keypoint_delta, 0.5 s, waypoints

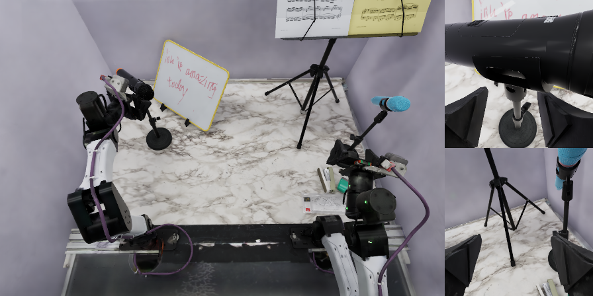R 371 626 357, 25 -17 95, 96 20 -21, 85. L -294 679 587, 44 15 89, 90 -1 -44, 60. Camera 949, -1 87 50, 100 1 0

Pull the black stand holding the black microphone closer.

R500500500 L504498503444494527552493474
